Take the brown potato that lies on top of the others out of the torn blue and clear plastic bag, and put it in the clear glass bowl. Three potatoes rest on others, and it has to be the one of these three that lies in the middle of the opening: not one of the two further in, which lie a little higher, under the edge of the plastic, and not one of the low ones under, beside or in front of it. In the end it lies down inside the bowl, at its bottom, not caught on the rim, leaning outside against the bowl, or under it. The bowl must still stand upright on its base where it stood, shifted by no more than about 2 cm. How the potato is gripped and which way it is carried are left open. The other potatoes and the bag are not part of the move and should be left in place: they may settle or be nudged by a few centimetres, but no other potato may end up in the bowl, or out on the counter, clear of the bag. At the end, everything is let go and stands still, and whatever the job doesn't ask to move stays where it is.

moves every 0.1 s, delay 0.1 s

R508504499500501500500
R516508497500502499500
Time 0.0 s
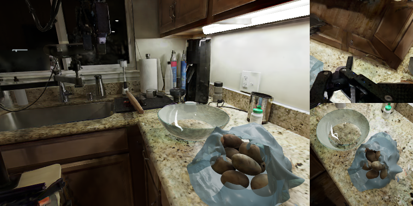C518 R461503357492599510435487575088e373443275

R534515494500505498495
R551522491500507497495
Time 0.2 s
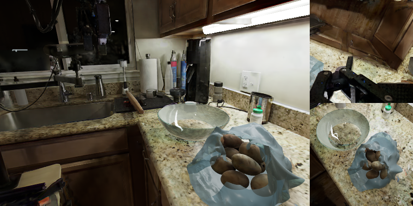C518 R462504357492599510436487576087e374443275

R567529488499511495494
R577534487498513495500
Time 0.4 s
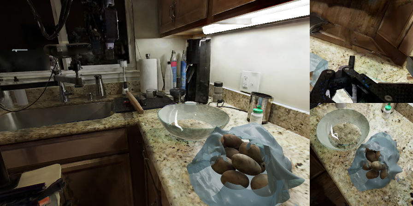C518 R468507356494599511439488579082e375441277

R582537486498515494500
R583537486497517494500
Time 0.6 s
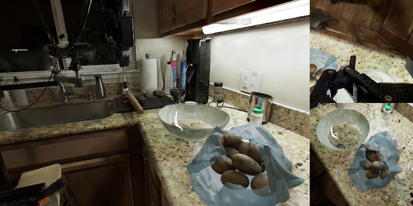C518 R479512354497599511445489583080e379439282

R584537486497519493495
R584535487497520493495
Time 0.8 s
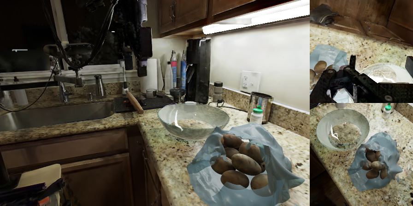C518 R490518351501599511451491587079e385436287

R584534488497521492494
R585534489497521492500
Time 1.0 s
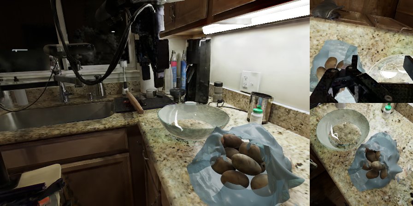C518 R501524349506599509460494591075e391433291

R585536489497521493500
R586538489497520493500
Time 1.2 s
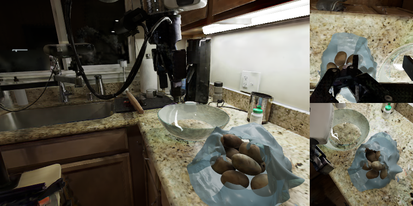C518 R512529347510599508469496595073e399432296

R585540490497519494500
R585543490498518494500
